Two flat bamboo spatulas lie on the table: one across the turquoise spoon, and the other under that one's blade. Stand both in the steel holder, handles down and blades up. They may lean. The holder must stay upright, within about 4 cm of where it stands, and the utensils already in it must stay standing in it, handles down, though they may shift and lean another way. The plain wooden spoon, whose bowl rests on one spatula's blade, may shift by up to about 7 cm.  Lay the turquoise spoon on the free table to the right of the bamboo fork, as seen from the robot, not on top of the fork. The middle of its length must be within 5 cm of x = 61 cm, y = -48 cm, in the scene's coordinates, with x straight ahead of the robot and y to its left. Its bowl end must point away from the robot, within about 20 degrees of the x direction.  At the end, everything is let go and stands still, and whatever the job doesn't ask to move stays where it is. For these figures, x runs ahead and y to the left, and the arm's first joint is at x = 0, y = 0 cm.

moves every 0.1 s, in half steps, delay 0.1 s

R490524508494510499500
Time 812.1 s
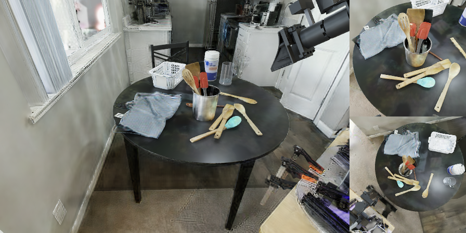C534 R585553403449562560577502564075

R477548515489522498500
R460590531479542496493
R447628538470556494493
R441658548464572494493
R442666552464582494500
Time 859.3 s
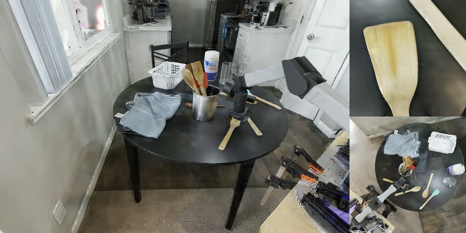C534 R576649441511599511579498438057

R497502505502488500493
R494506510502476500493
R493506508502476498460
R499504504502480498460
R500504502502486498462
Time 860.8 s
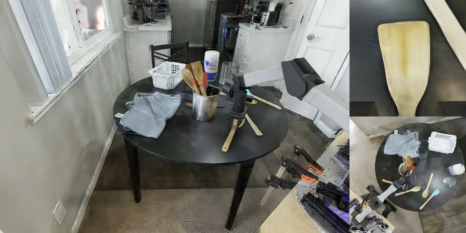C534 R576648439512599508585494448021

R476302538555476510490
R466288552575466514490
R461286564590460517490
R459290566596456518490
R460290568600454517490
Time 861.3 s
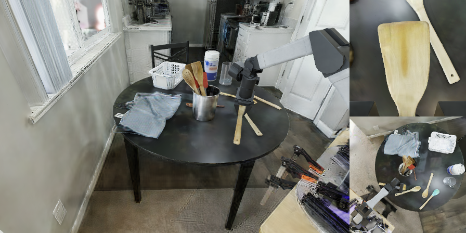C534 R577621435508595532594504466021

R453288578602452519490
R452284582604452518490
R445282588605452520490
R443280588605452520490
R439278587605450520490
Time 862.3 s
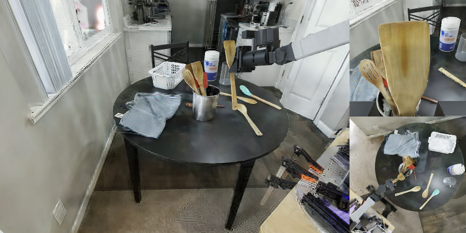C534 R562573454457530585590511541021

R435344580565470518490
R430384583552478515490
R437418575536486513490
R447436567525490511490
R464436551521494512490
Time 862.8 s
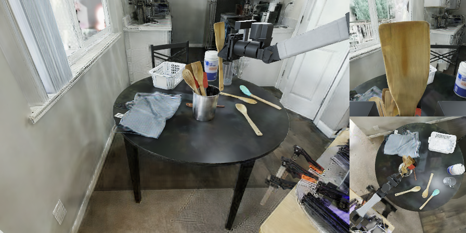C534 R550562470444506582582501557021

R476430538517496513490
R489430523515498511490
R497430513513498512490
R501434506512500510490
R503436503512500510490
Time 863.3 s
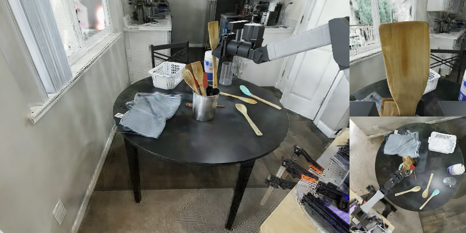C534 R545562476442503581581500558021

R503436505512500510490
R503436505510500510490
R503438503510500510490
R504448501510500508490
R504464499506500507490
R501468496505498505490
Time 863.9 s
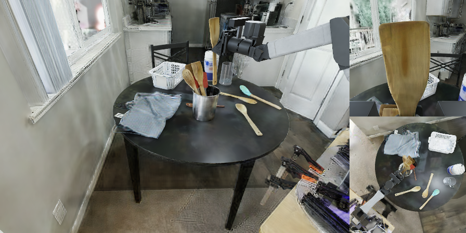C534 R545559477442500582582500558021

R501470496505498505490
R501470496505498505490
R501472496505500505490
R502478498
R502490498
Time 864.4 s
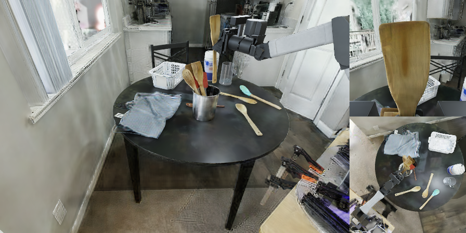C534 R545555477441497581581500559021

hold
R500514500
R500516500
R500516500
R500516500
R500516500
R500516500
R500516500
R500514500
R500514500
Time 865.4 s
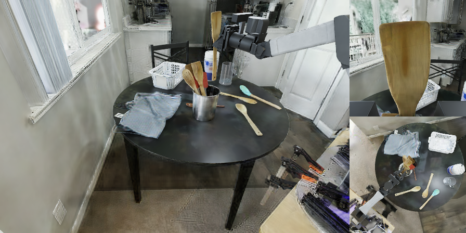C534 R545553477441495581581500559021

R500512500
R498512500
R498510500
R498508500
R498508500
R496528501495500497490
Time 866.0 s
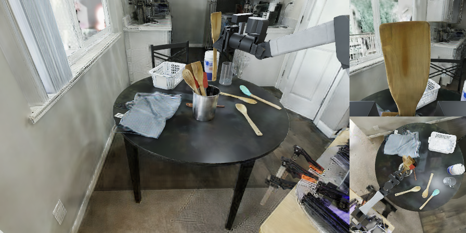C534 R546554477441496581581501559021

R496546501495500495490
R492580502490500494490
R491614504488500490490
R487638507485500489490
R487648507485500489490
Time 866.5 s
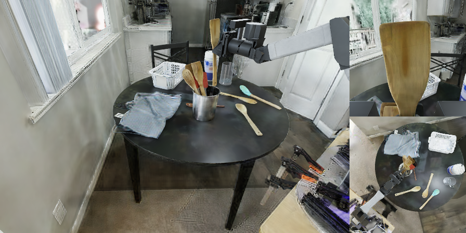C534 R546563477441501581581501559021

R487638505488502490490
R487618505490502494490
R487596505495500495490
R487582507497500497490
R490572510500502498490
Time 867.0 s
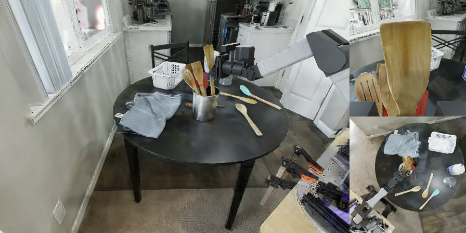C534 R545589477442516580581501559021

R490566510500502498490
R490554512500502498490
R489540515500502498490
R489526515
R489520515502500500490
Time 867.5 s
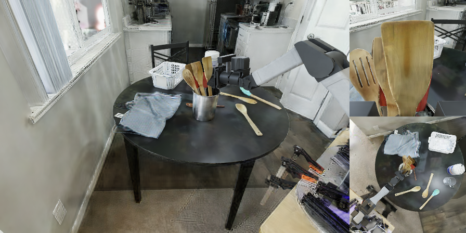C534 R544601477443520579581501558021

R492522512
R492524510
R493522508
R495518507
R495518505
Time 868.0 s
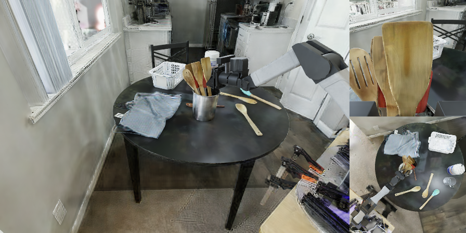C534 R543602478443520579581502558021

R495518505
R495518505
R497516505
R498514500
R500510500
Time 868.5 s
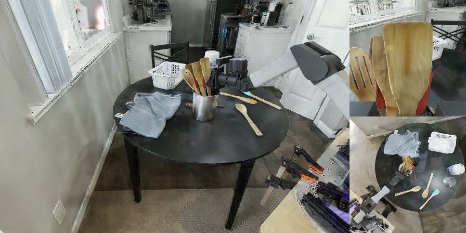C534 R543603479442519580581501558021

R500510498
R502510498
R502508498
R502508498
R502508498
R502508498
R502508500
R502508500
R502508500
R502506500
R502506500
R502506500
R502506498
R502506500
R502506500
R502506498
R502506498
R502506500498502498524
R502506500498502498524
R502506500498500498523
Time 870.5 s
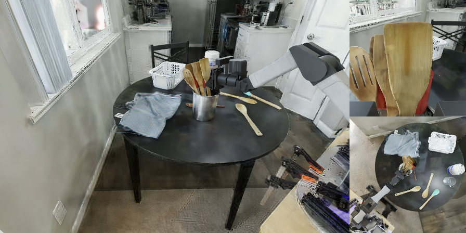C534 R543605479443520580581501558031

R498490500
R493466504507498505500
R492454508510498508500
R491454506510498508500
R491456506510498508500
R496444501510500506500
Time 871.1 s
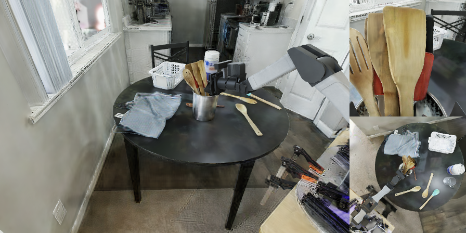C534 R544610478444525579582501558044

R501436496508500507500
R514420479505500505500
R523410464505500505500
R539406442
R550406428505500503500
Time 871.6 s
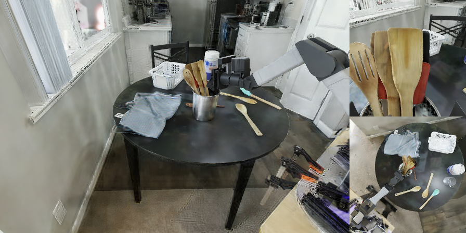C534 R546601474444523579582501558044

R555422423
R551436425
R541456442
R533474454
R519486473
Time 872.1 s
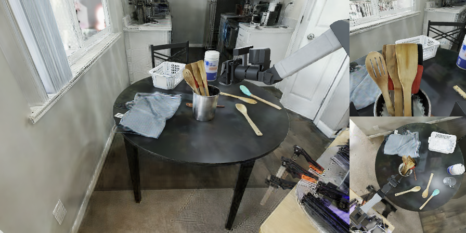C534 R556588460444521580582501558044

R509494486
R505494495
R503492497
R503494495
R503494495
R503494497
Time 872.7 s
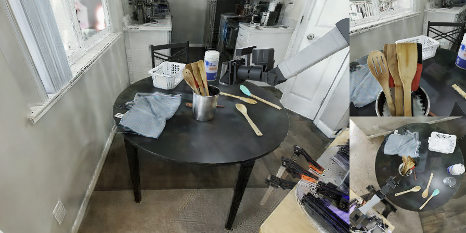C534 R557588458444521580582501558044

R502494498
R502494500
hold
hold
hold
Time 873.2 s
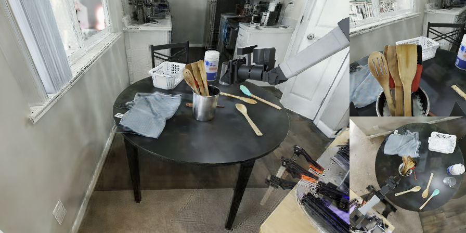C534 R558586457444520580582501558044

hold
hold
hold
hold
hold
